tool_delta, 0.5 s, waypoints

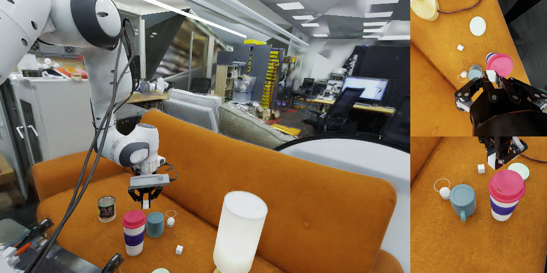R -201 569 690, -2 100 -2, -94 -2 -33, 24. Camera 791, 3 34 94, 100 -8 0

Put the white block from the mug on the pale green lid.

R589482493502499538476
